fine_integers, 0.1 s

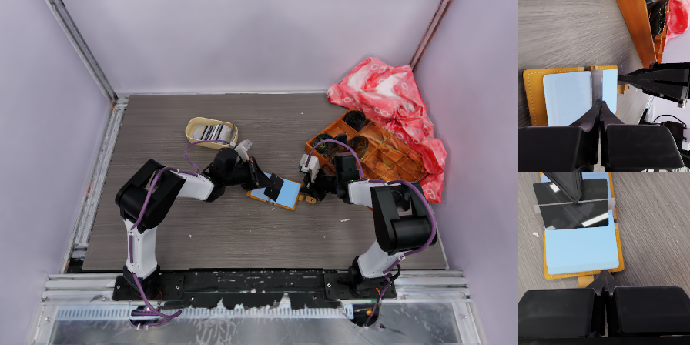R 309 -163 19, 35 76 -55, 91 -42 0, 0. L 326 -53 38, 36 -82 -45, -20 -53 82, 0. Camera -158 -29 966, 49 1 -87, -1 -100 -2
30931,-16254,1885,-20107,-12925,-10869,0,32560,-5337,3809,20720,62,5125,42

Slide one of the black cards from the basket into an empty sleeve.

30506,-16353,1312,-20309,-12937,-10555,0,32732,-5085,3531,20938,239,5151,0
